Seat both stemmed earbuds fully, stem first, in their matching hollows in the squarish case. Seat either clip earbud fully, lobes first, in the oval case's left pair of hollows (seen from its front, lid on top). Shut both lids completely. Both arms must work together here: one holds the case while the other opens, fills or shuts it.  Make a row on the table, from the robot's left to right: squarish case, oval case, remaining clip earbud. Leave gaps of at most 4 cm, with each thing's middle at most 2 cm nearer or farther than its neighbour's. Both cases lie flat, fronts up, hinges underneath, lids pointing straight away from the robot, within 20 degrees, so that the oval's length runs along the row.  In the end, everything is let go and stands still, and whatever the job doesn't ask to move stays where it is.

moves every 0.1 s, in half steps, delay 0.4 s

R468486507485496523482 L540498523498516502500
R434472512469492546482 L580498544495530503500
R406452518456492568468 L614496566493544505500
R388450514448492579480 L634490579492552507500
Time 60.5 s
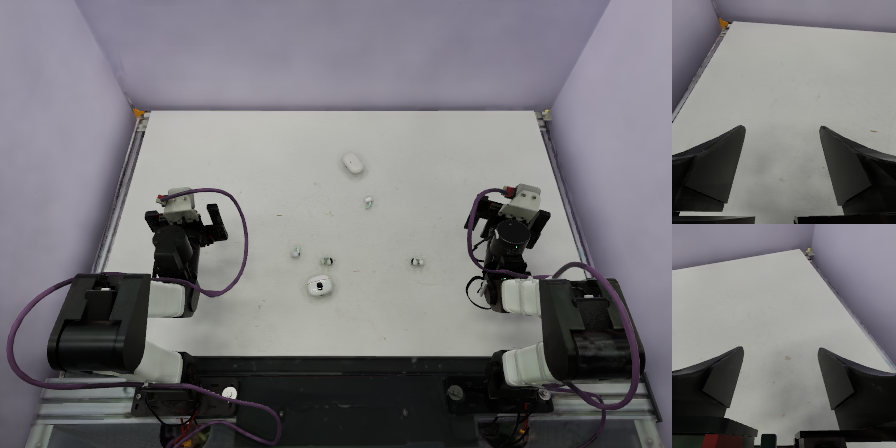C558 R588705386530520593595501469087 L418710387490517598599496511086

R386492495428498582469 L634492577492554507500
R388526479414504581482 L633494573490554508500
R387532473407512578476 L636500569490556508500
R388522471407520576487 L637502567490556508500
R392512470409530570486 L637502565490558506500
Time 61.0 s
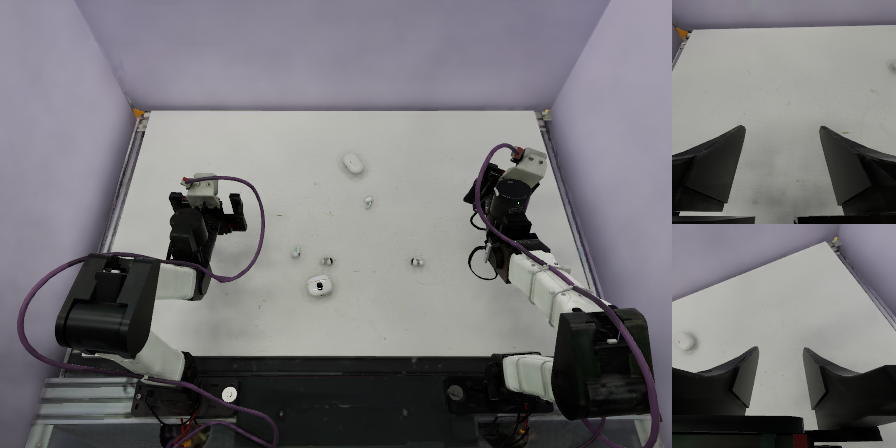C558 R577690394518535592593525472049 L433709396508520598600497493086

R393506466408536564494 L638504563490558506500
R396508462407544557500 L638504561490558506500
R398508459404548552500 L640506560493558505500
R433514452427538535500 L641512556493560505500
R465514447446526521500 L640516554491560504500
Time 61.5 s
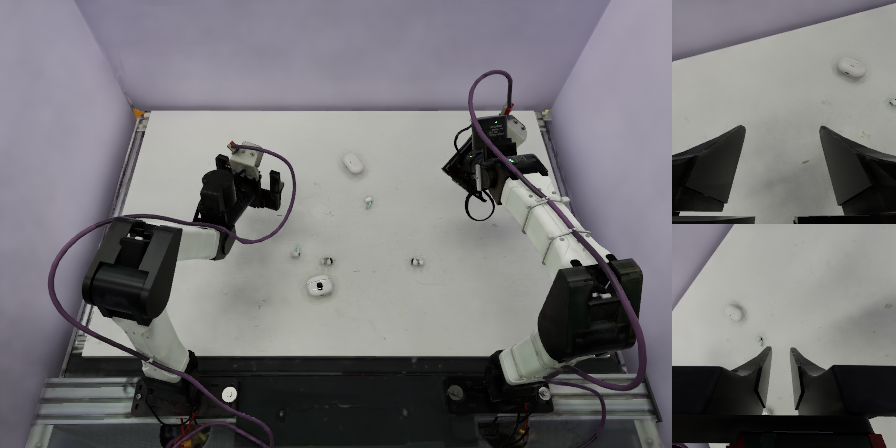C558 R557688399497574567574546451019 L458708411537524590592499462086

R490514443465514509500 L634520550491558504500
R497502460481508504500 L631522546491558502500
R497496479489504502500 L613534533493550503500
R497494487493504503500 L596546521491544502500
R496494491 L563562504491532504500
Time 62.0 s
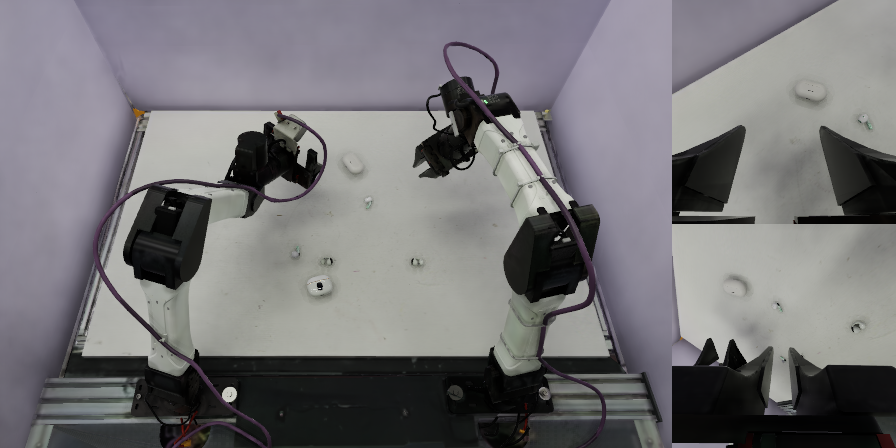C558 R543689398487593535551537422017 L483708427564527572575500434086

R497498495 L542566497493524503500
R497502497 L523546491496516501500
L518520494500512500500
L515494497504508499500
L514482501507508497500
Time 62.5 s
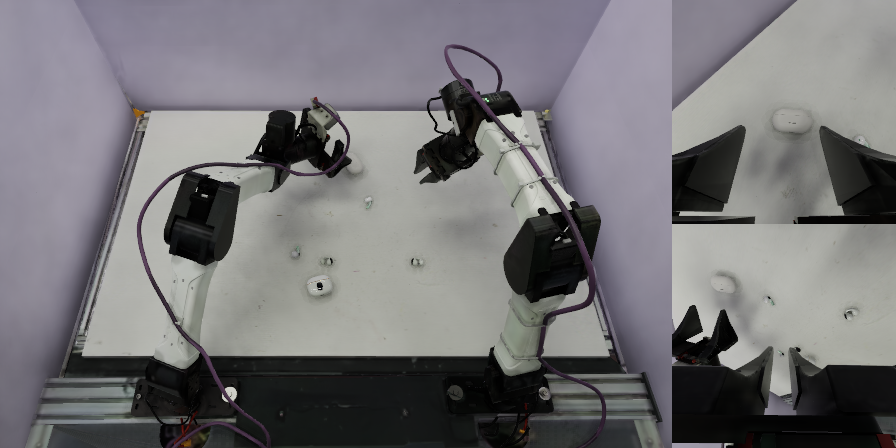C558 R543689394487595530547532418017 L500715435579529554557498418086

L514484501505506497500
L514482501505506497500
L512486501504506499500
L510492500
L507500497
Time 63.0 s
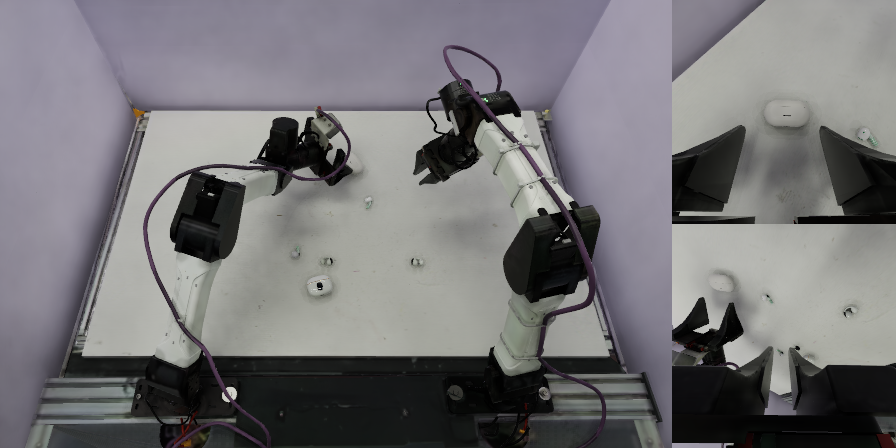C558 R543689394486595529547532418017 L501721434580532551555496416086

L500506498
L498510498
L496510499
L496510499
L496508499
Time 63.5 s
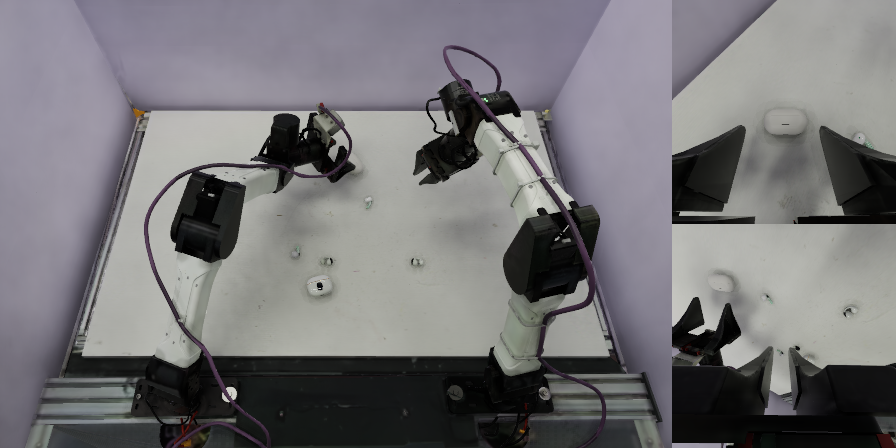C558 R543689394486595529547532418017 L503718435582529549552498415086

L498504500
hold
hold
hold
hold
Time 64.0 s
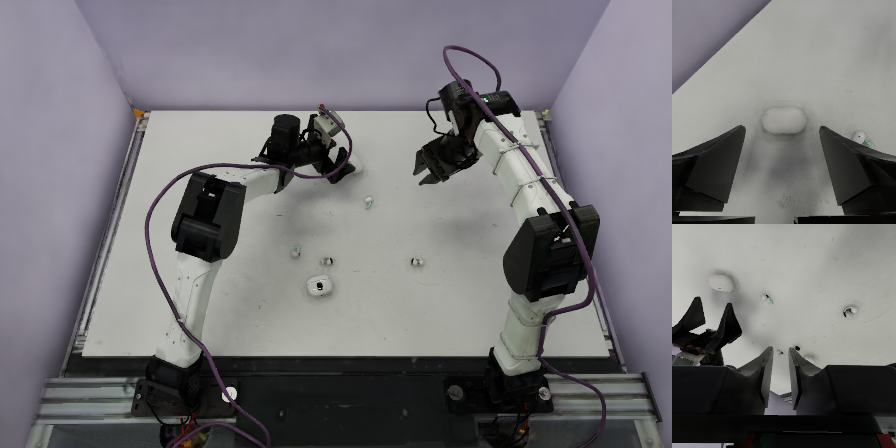C558 R543689394486595529547532418017 L503719434582530549552498414086

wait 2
L514514509
L530524515
L529524517
L534530512
L530524511
L523512515
L516512512
L508514508
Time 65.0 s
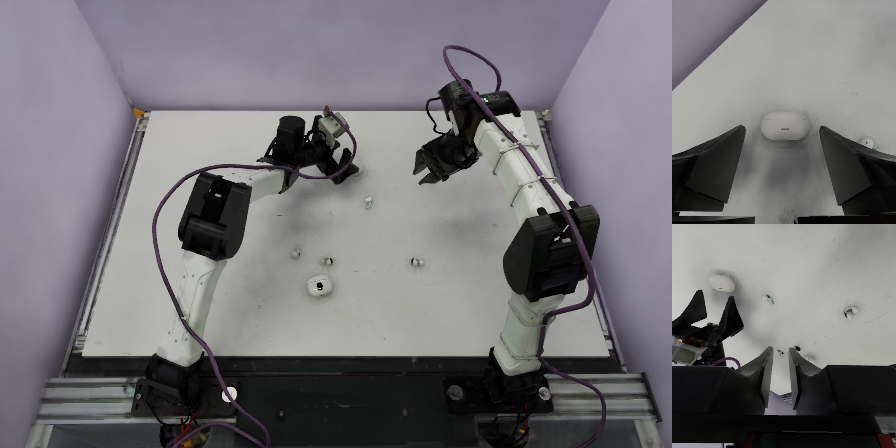C558 R543689394486595529547532418017 L507724436582531548551497414086

L505508507
L503508507
L503506505
L503502507
L503504507
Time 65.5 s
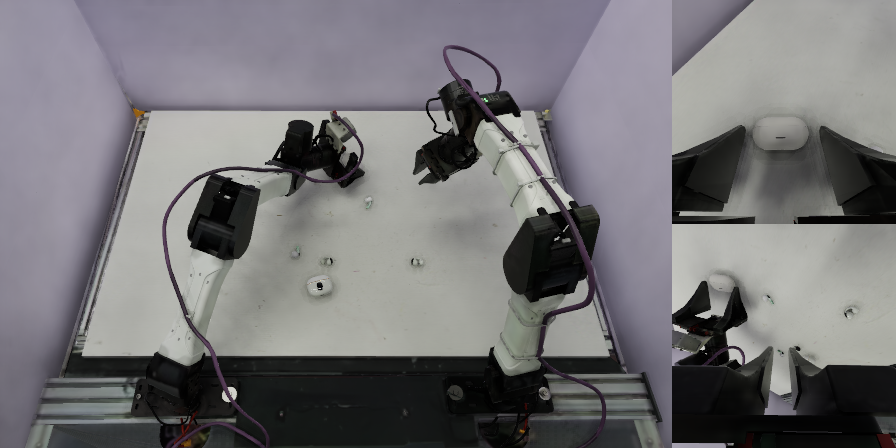C558 R543689394486595529547532418017 L509728437582531548551498414086

L503508507
L503504507
L503500507
L503494507
L503494505
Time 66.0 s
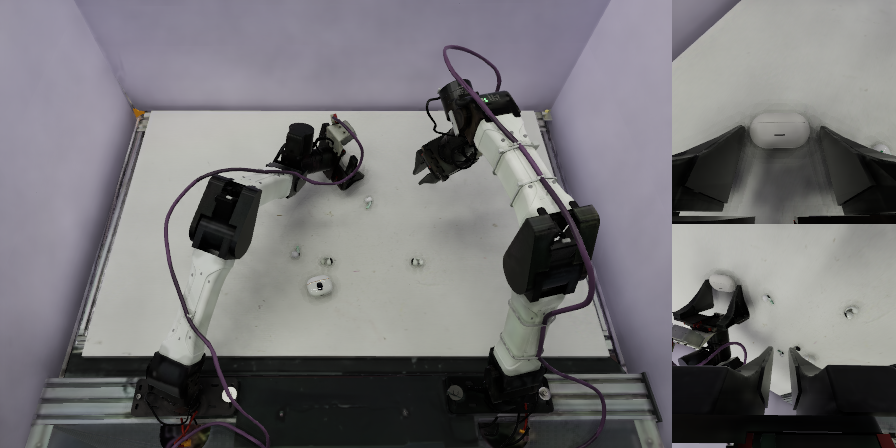C558 R543689394486595529547532418017 L509730437582532547551497414086

L501496504
hold
hold
L501506496
L501508496
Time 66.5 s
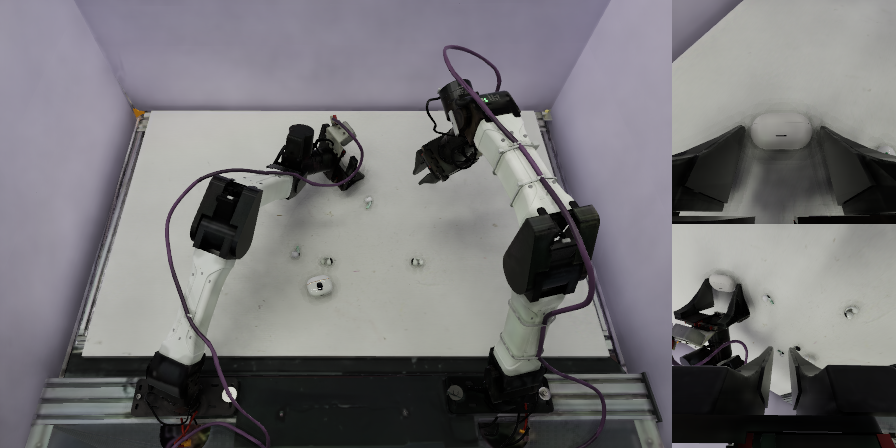C558 R543689394486595529547532418017 L509730438582530549551498414086

L501508496
L499508496
L499506496
L498504498
hold
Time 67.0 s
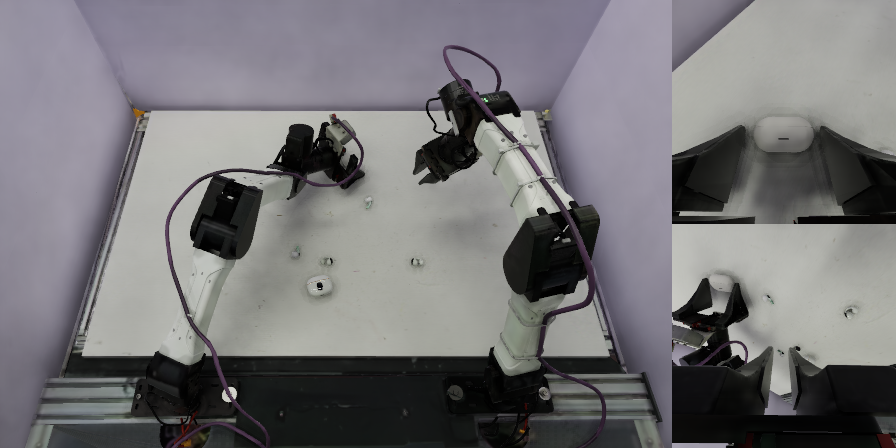C558 R543689394486595529547532418017 L510730438582529549552498415086

hold
hold
L498500498500502500491
L498502498500502500491
L498502498500502500460
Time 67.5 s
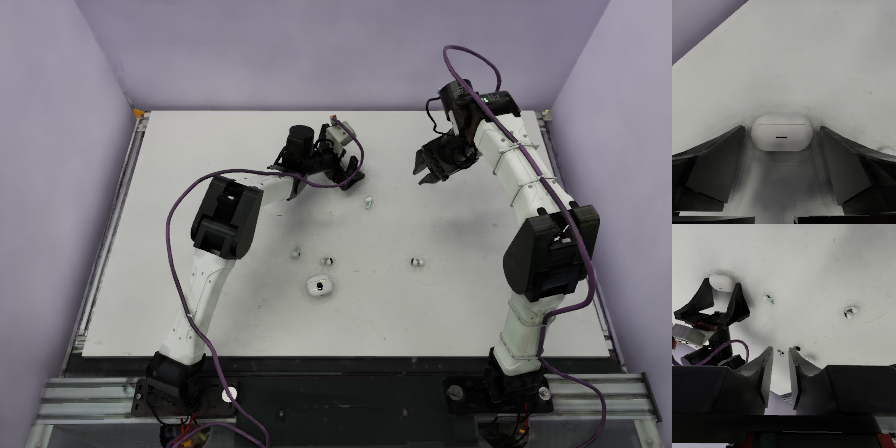C558 R543689394486595529547532418017 L510731438582530549552498415086

L498502498500502500460
L498502498500502500460
L498502498500502500460
L498502498500502500460
L498502498500502500460
L499482496
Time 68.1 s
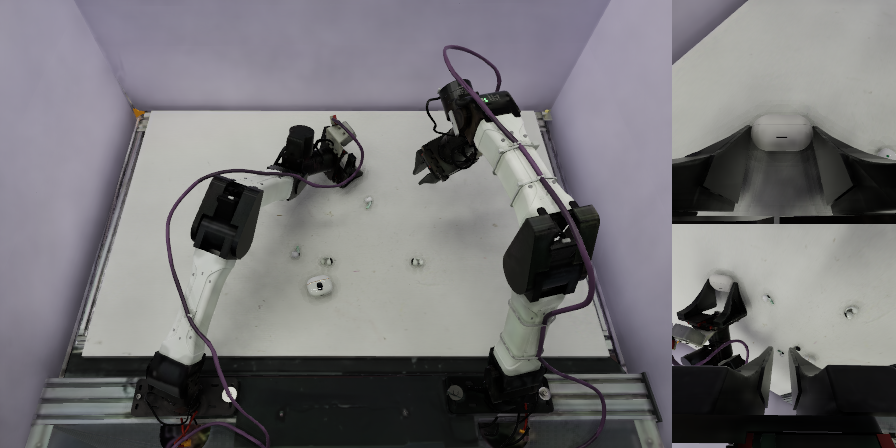C558 R543689394486595529547532418017 L510731438582530549552498415068

L501464496
L501440496
L501416496
L506398475500504500490
L510378457507506497490
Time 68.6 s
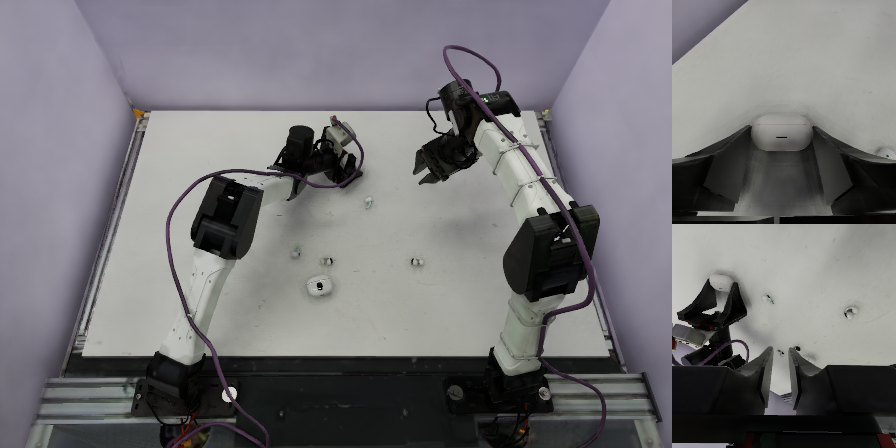C558 R543689394486595529547532418017 L510731438582530549552498415068

L510380463511506494490
L521384451516508493490
L528396441518510492490
L527414426518512492490
R498502498 L533412423525512489490
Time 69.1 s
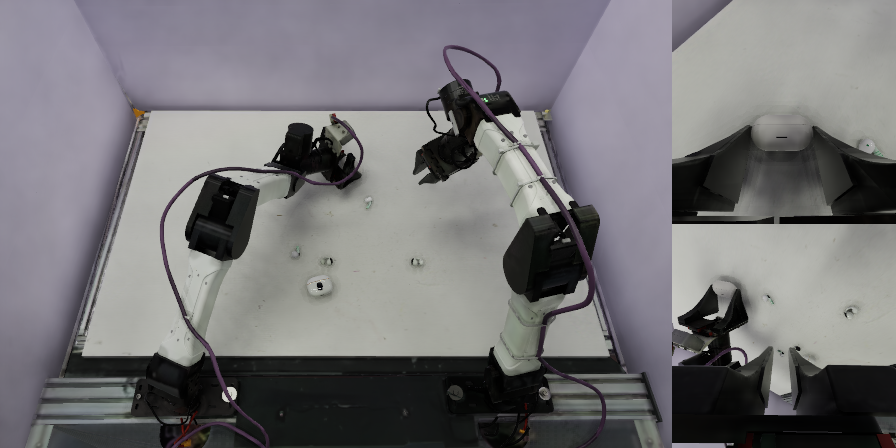C558 R543689394486595529547532418017 L508727433582534547551494414068

R495504493497500503500 L538402429532512485490
R494504490 L539400435536512484490
R477518483488506508500 L544404438541510480490
R462532475479510512500 L546412441544510479490
R449542470472514514500 L546420443544508477490
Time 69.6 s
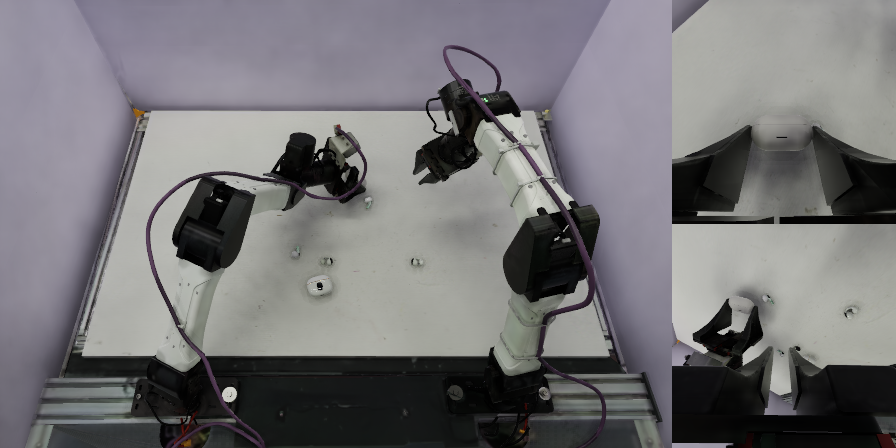C558 R543689394486595529547532418017 L511723418584534541546494411068

R450562475471516510495 L546428449546506475490
R462570479472516504495 L544428461547502474490
R475568484477516501500 L539426472547500472490
R482562490482516498500 L534430483543498473490
R487550493486514499500 L524440493536496477490
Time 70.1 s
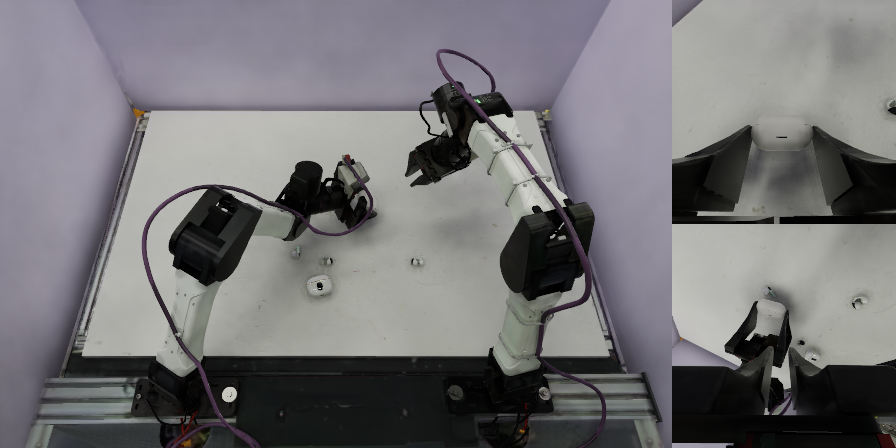C558 R537691393482595525543531415017 L518723400590526536537500407068

R485542493490510498500 L515452505526496483490
R488538491492506498500 L506464511519494488490
R488538489494504499500 L502468517514494491490
R490536490494502499500 L500474516512494492490
R490536490494502499500 L501478515510494494490
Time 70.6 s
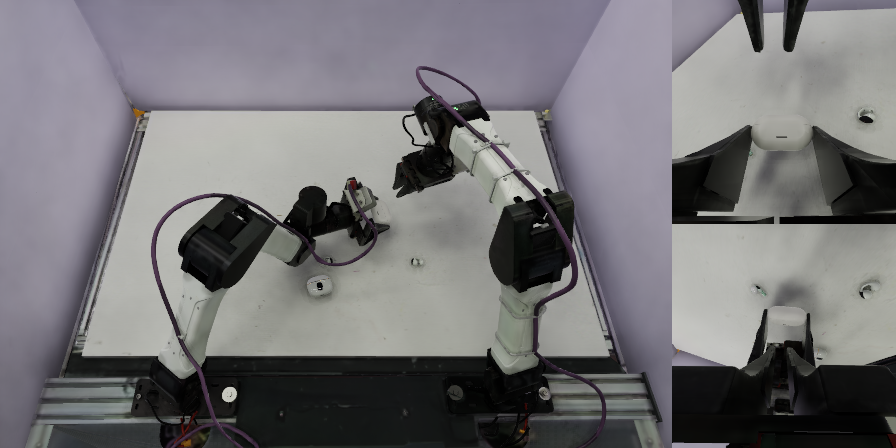C558 R532701392482597517536522410013 L525718391593510534533512406068

R490534490494502499500 L501482515509494496490
R490534490494502499500 L501484513507494497490
R492532488495502497500 L500486510505494497490
R496526489495502497500 L501490506
R501522488495502497500 L503490505
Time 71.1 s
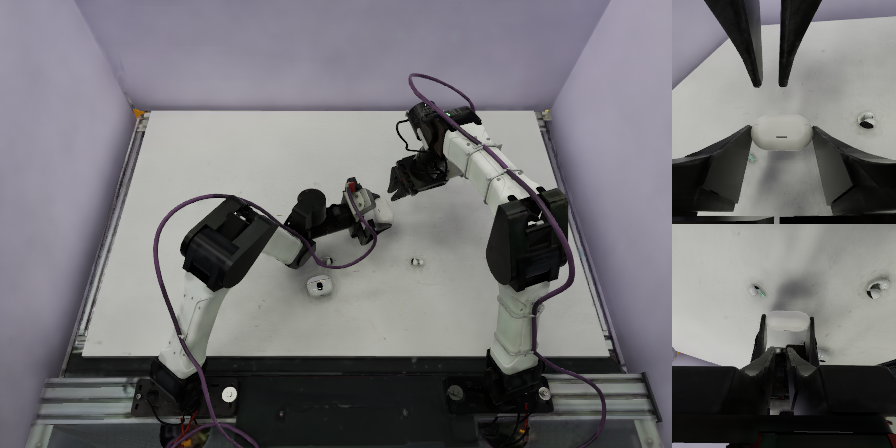C558 R530704392482597516535522409013 L525716391594506535534515407068

R503520488495502497500 L504494501
R505520489493504496500 L504496499
R505520487493504496500 L504496499
R505518489495502497500 L502496498
R504512491 L502496500
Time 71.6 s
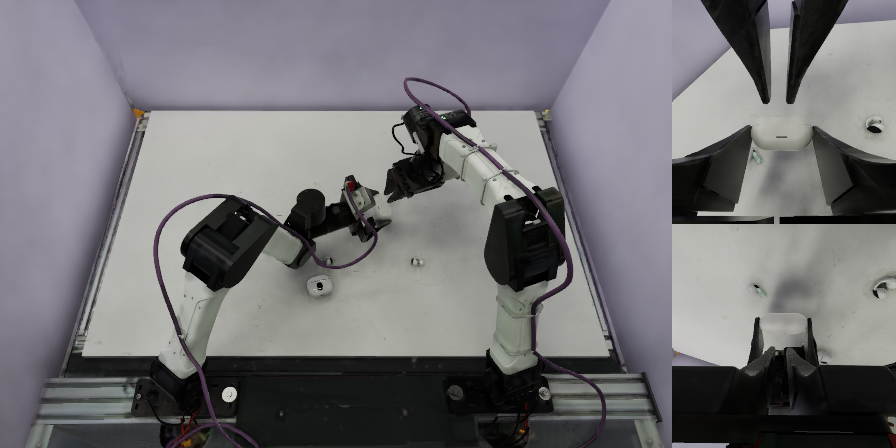C558 R528706392481597517536522409013 L525715393592504538537517409068

R503506497 L502496500
L502496500
L502496500
L502496500
L502496500
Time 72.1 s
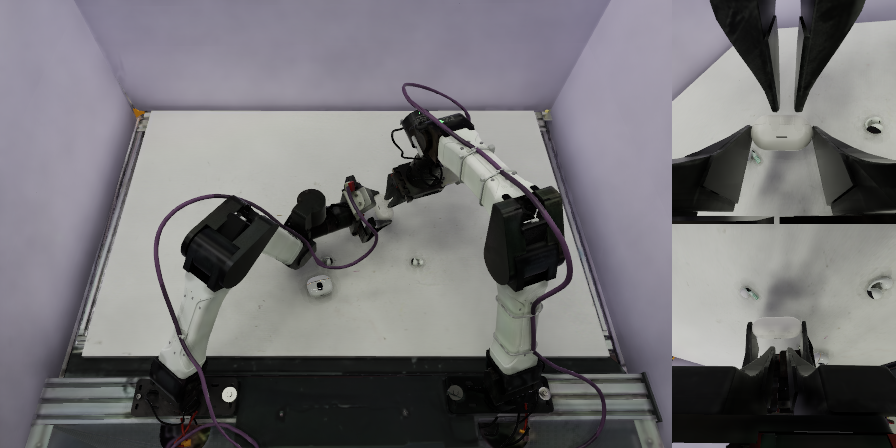C558 R529708390482597514535519408013 L525715393592504538537517409068

hold
hold
hold
hold
R493508505
R488516508
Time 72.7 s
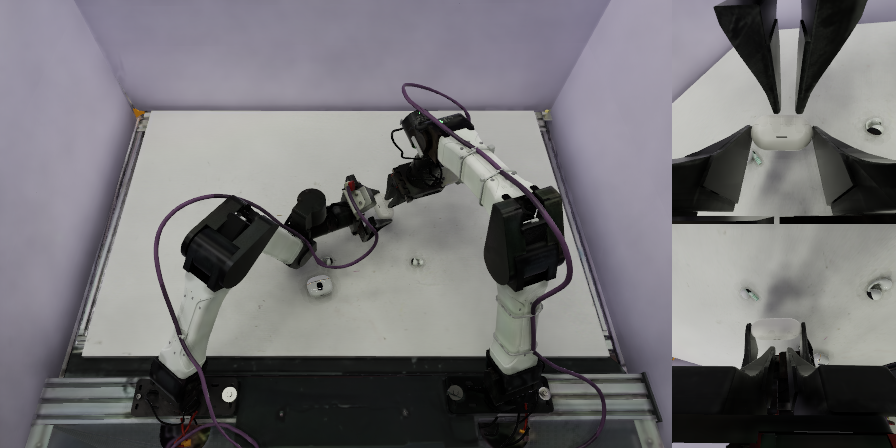C558 R529708391483598514535519408013 L525714393592503538537518409068

R488518508
R492524510500498500500
R496522509
R498522510
R501518506
R503518505
R503520503
R505522505
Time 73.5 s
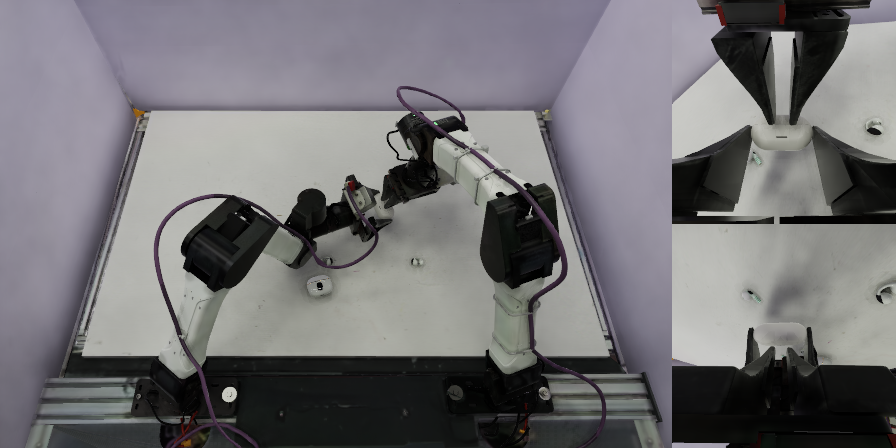C558 R527711392483597515535520409013 L525714393592503538537518409068

R505520505
R505518505 L500496502
R505514503 L500492502
R506512501 L500490502
R506512501 L500490502
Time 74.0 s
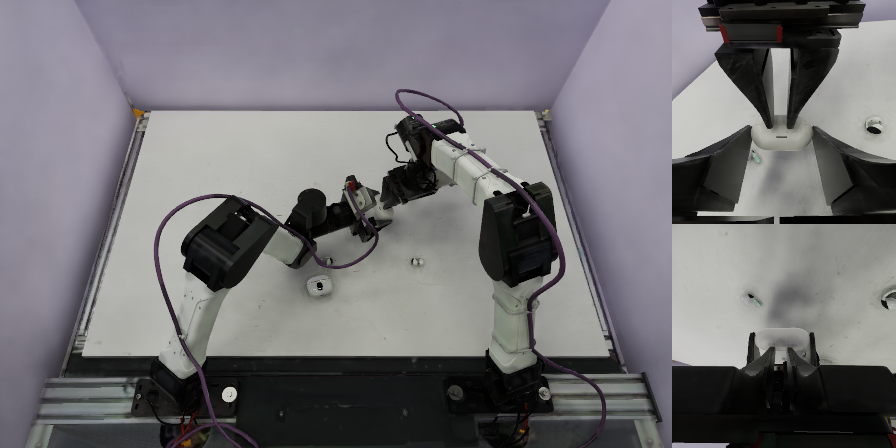C558 R527713393483597515535520409013 L525715393592504538537517409068

R506512501 L500490500
R504510501 L500490500
R502510500 L502488500
R504508501 L502488500505502497490
R504508501 L502488500505502497490
R502508498 L502488500505502497490
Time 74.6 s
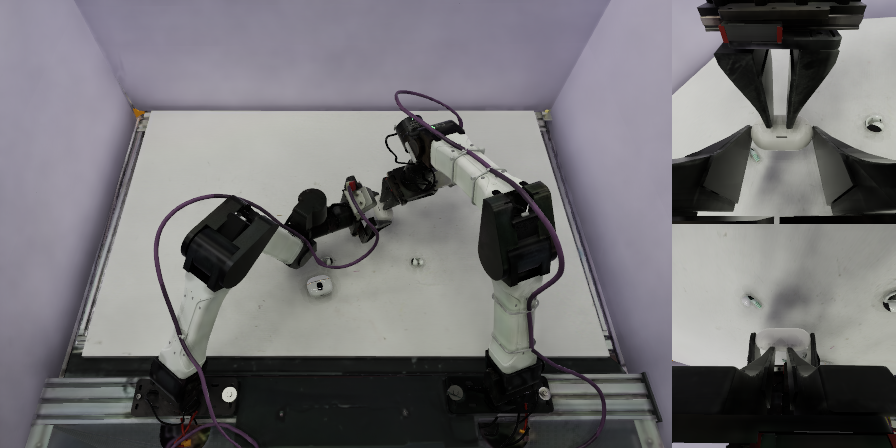C558 R527714393482597515535520409013 L525716393592506538537516409068

R504508499 L502488500505502497490
R504506499 L502488500505502497490
R510506502 L502486500505502497490
R515506505 L502486500505502497490
R521506507 L502486500505502497490
R526506510 L502486498505502497490
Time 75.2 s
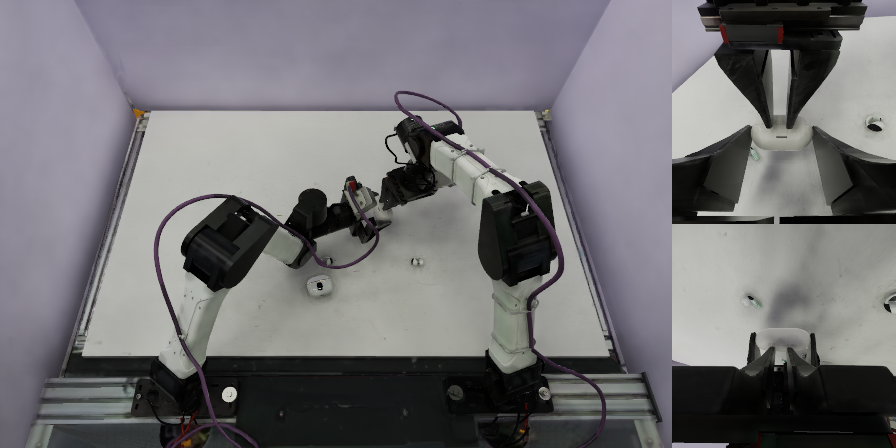C558 R526715393482597515536521409013 L525716393592506539537516409068

R530506511 L504486499505502497490
R532508511 L504486499505502497490
R528508510 L502486500505502497490
R521506509 L502488500
R513500505 L498506502
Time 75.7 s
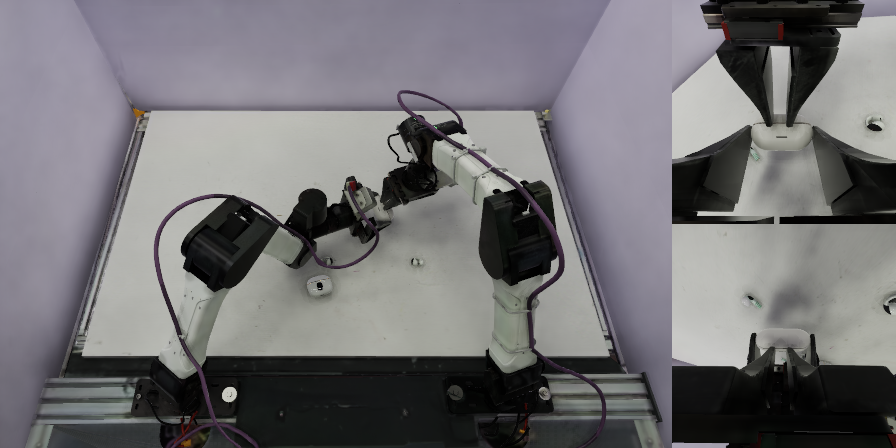C558 R527715393481597514536521409013 L525716393592506538537516409068

R517498506 L498512502495498505490
R517496508 L495514503495496505490
R517496508 L497512503495496505490
R517496506 L498512502495498503490
R517494508 L497510503495496503490
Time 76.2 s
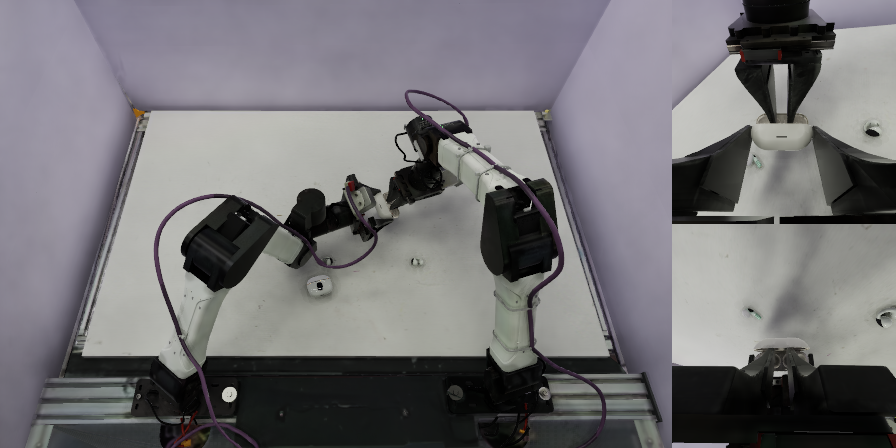C558 R531717395481597514537520409013 L526713392593501537536519408068

R517492508 L495508503
R517492508 L498508502
R517492508 L498508502
R517492508 L498508502
R515492505 L498506502
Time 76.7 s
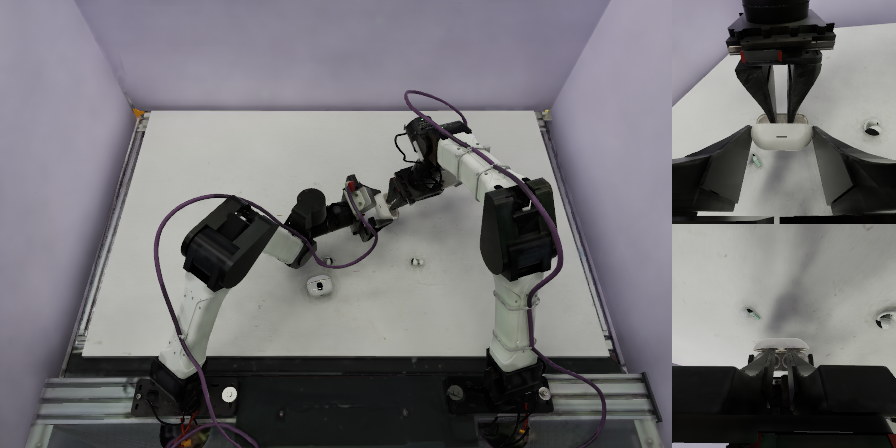C558 R531718395481597513537519409013 L526714392593502537536518408068

R511492505 L498504500
R507492504
R498492500
R483490494
R477488493501496506500
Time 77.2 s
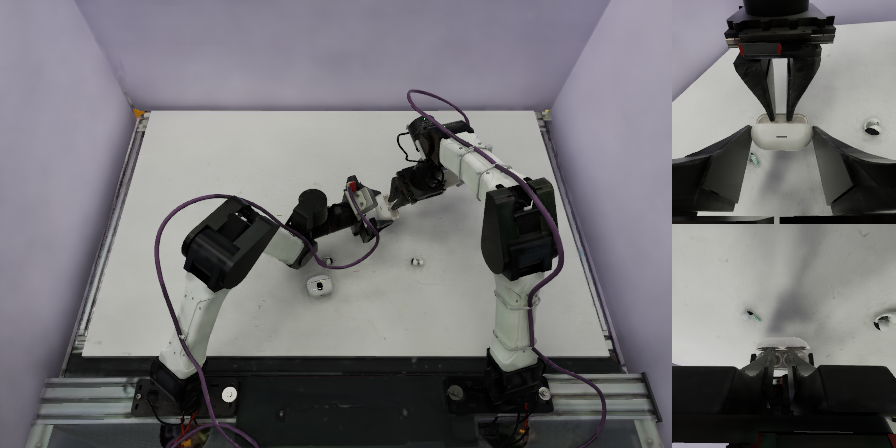C558 R533718396482597513536519409013 L526715392593504538536517408068

R479488493501496506500 L498510500
R479488493501496506500 L498512500
R481488494501496506500 L498512500
R486490497501498506500 L498512500
R486490497501498506500 L498512500
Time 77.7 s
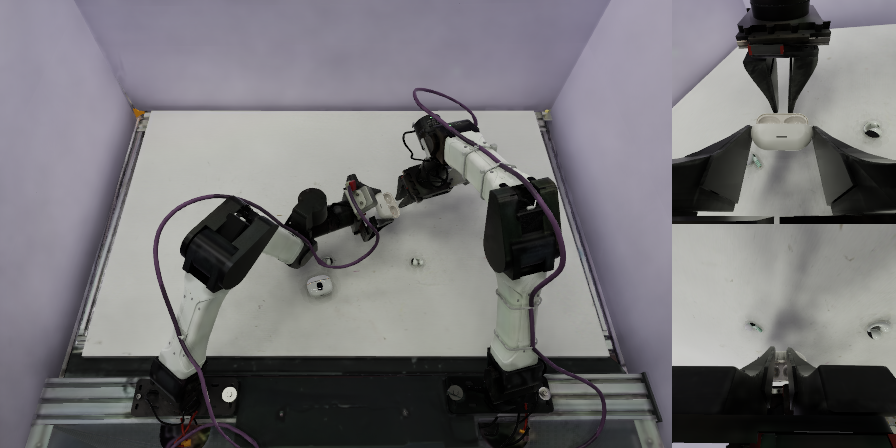C558 R536718397485598515535519408013 L526713392593502538537518409068

R486490497 L498512500
R486490497 L498512500
R488490497 L498512500
R488490497 L498510500
R488490497 L498510498
R490490498 L500510498
R490492498 L501510496
R490492498 L501510496
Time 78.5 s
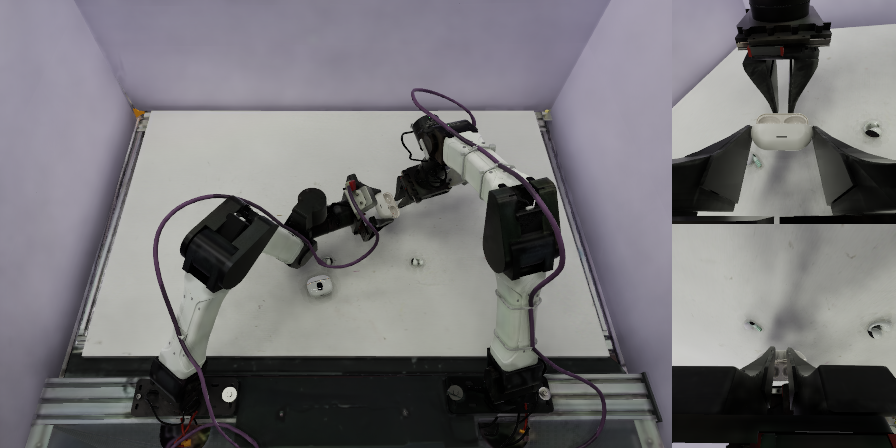C558 R536718397485598515535519408013 L526713393593502537536518409068

R490492498 L501510496
R492494498 L501508496
R495498497 L501506496
R501504496 L503502495
R508512500 L505498495
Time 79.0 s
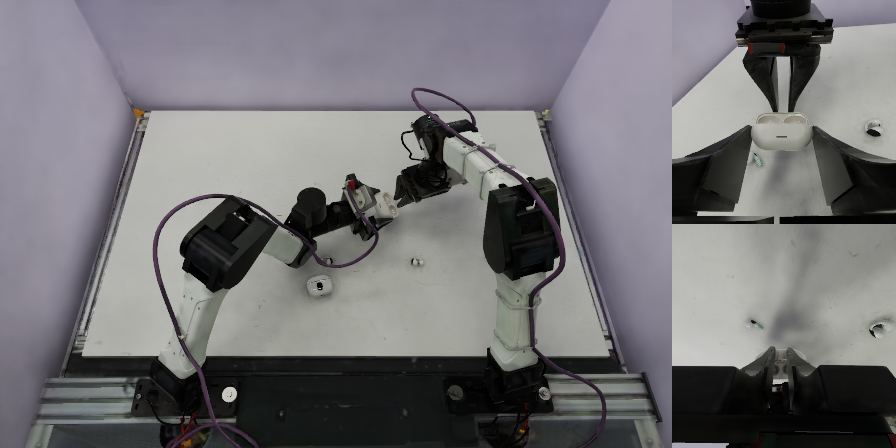C558 R535717397484598515535520408013 L526713393593503538537518409068

R523518505498504489500 L505492495
R529518508501506488500 L505490495505504497490
R529518508501506488500 L505490495
R525516508500504490500 L505492497
R521516505498504491500 L505492497
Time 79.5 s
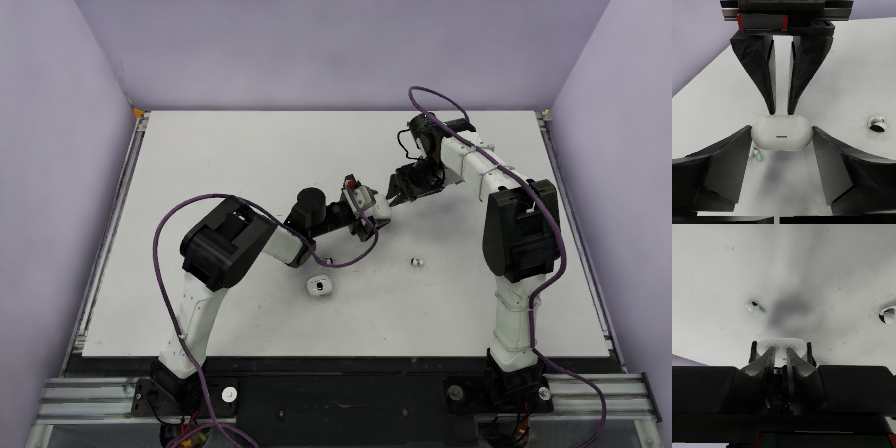C558 R530715395478596514537522410013 L525716394592505539538517409068

R518514504497502493500 L502492498
R512512503 L502494498
R506510501
R502508500 L497508503
L495512505495496505490
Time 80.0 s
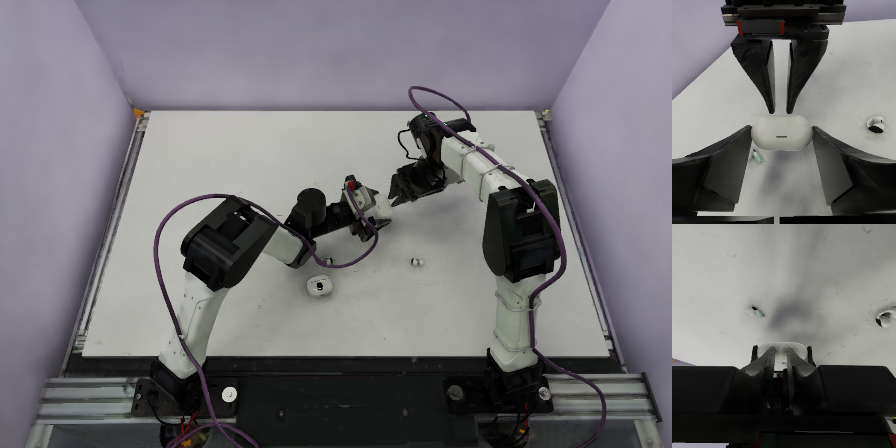C558 R532715396481597515537522409013 L525715393592504538537518409068

L495512505495496505490
L495512505495496505490
L495510505495496503490
L495506505
L497502505
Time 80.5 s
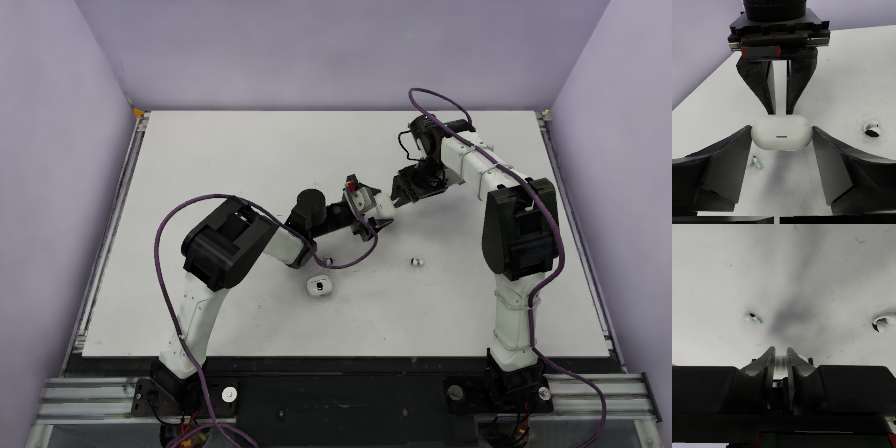C558 R533717396482597514536520409013 L526713392593501536536519409068

L497500503
hold
hold
hold
hold
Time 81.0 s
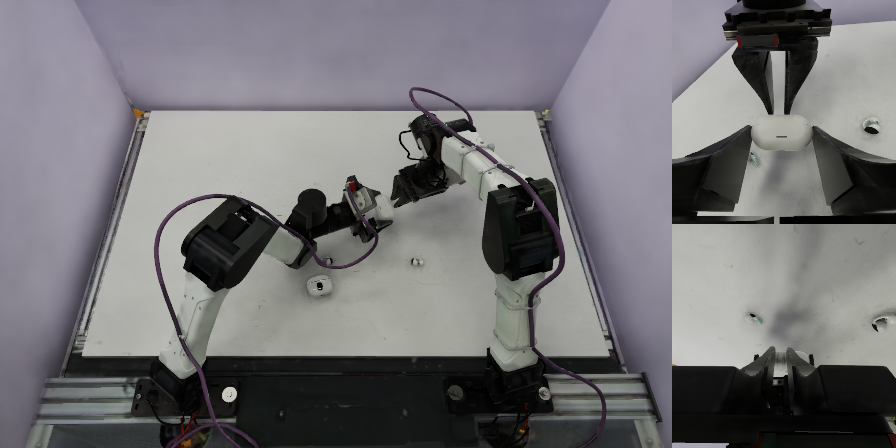C558 R533717396482597514536520409013 L526715392593504537536518408068

hold
R501482494500502502500
R503462488497502505500
R496446481497502505500
R487430477499502506500
R475436472
R468440470
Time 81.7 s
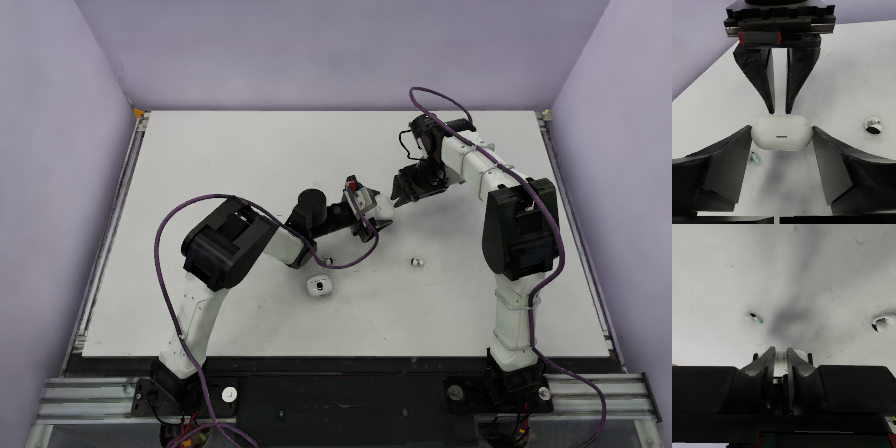C558 R533716396483597514536520409013 L526715392593504538536518409068

R467446472503502505500
R464458478505502505500
R469470483505504505500
R472476488505504505500
R474482490505504505500
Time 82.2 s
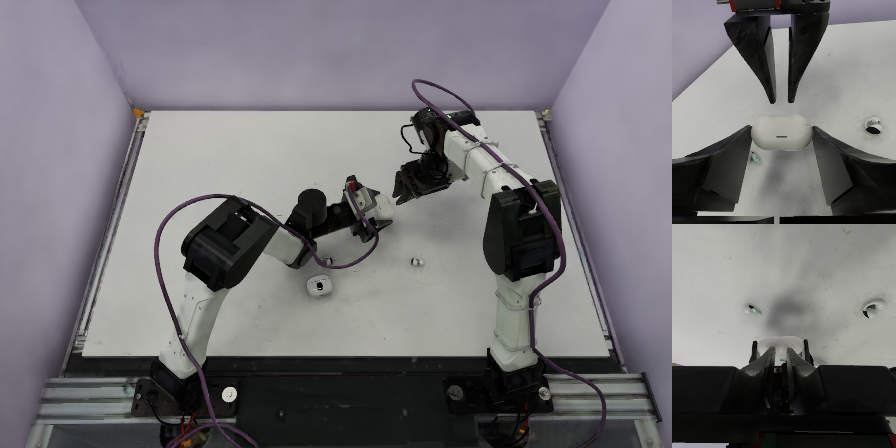C558 R533711394483598511536517408013 L526715392593504538536518409068

R474486488505504505500
R472490488505504505500
R476490489505504505500
R479484491505504505500
R485480495505504505500
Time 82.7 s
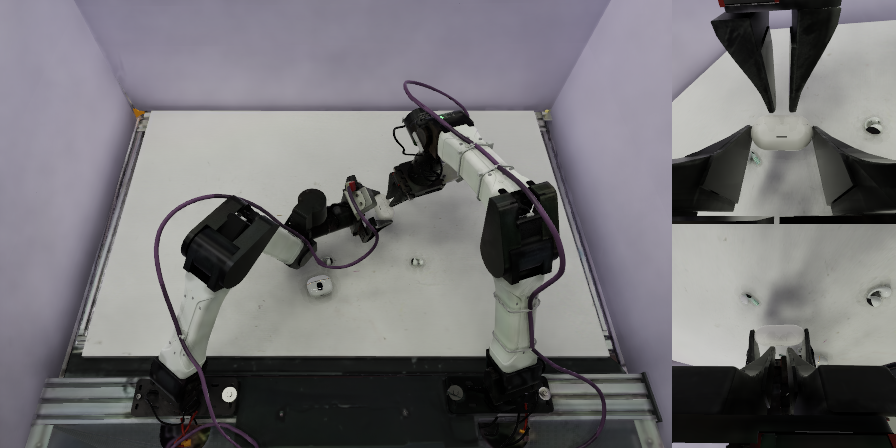C558 R530710392482598511536517408013 L526715392593504538536518409068

R487480495505502505500
R487480495505502505500
R487480495507502504500
R487480495505502503500
R491484496505502503500
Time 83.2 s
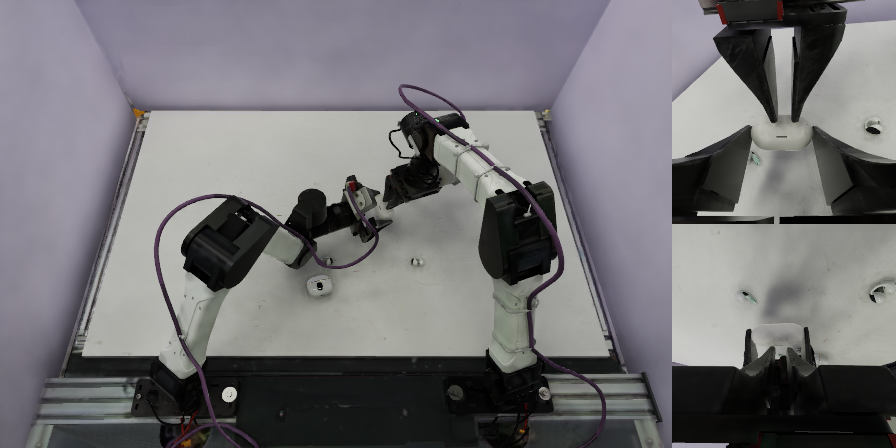C558 R528711391482598510536516408013 L526715393593503538536518409068

R494492501
hold
R502506500
R502506500
R502506500
R502506498
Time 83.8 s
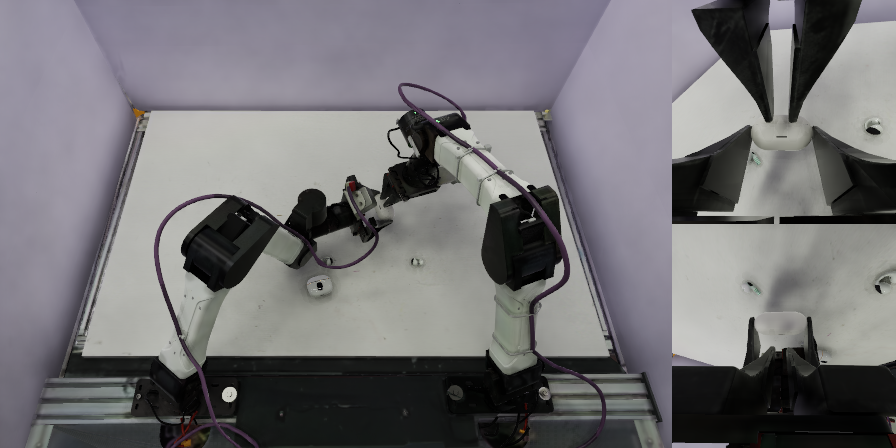C558 R526708391481597514535520408013 L526714393593503538536518409068

R502506498
R502506498
hold
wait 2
R503512505
R506522510500498500500
